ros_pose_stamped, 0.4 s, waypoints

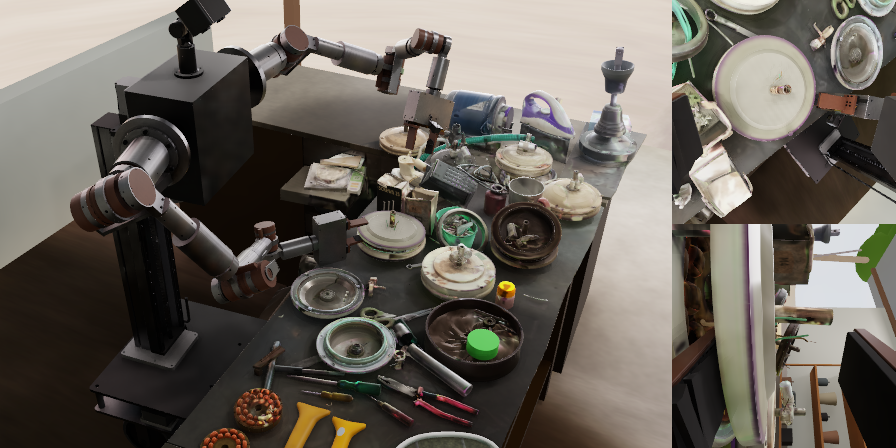R 339 203 91, 71 70 0, -1 0 100, 46. L 456 344 309, -6 -50 -86, -53 -72 45, 72. Camera 872 -1471 1313, -28 77 -56, 94 34 0
right_pose: {position: {x: 0.3387, y: 0.2026, z: 0.0912}, orientation: {x: 0.271, y: 0.651, z: 0.653, w: 0.275}}
right_gripper: {position: 0.0461}
left_pose: {position: {x: 0.4563, y: 0.3441, z: 0.3088}, orientation: {x: 0.927, y: -0.271, z: 0.044, w: 0.257}}
left_gripper: {position: 0.0720}

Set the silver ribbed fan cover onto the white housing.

right_pose: {position: {x: 0.3302, y: 0.1940, z: 0.0926}, orientation: {x: 0.271, y: 0.648, z: 0.656, w: 0.277}}
right_gripper: {position: 0.0456}
left_pose: {position: {x: 0.4569, y: 0.3441, z: 0.3090}, orientation: {x: 0.928, y: -0.267, z: 0.044, w: 0.256}}
